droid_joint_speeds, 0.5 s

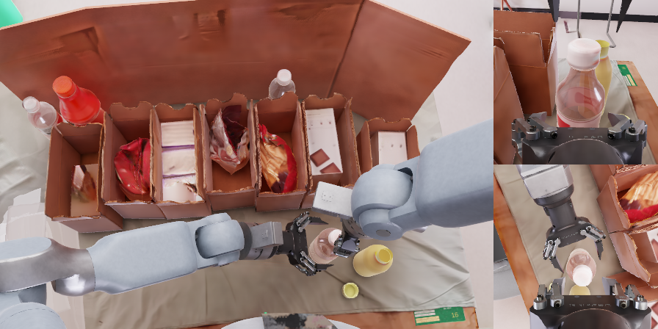R joints -126 -67 58 125 101 -31 15, 274 -132 252, 1 2 -100, 97 -25 0, 55. L joints 28 -57 60 -88 -29 5 13, 276 -135 112, 7 -82 -57, -100 -9 1, 91. Camera 119 50 1172, 31 1 -95, 2 -100 0

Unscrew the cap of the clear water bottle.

[0.02, -0.05, -0.03, -0.01, 0.03, 0.04, -0.02, 0.46, 0.01, 0.00, 0.00, -0.01, 0.01, -0.01, -0.02, 0.78]
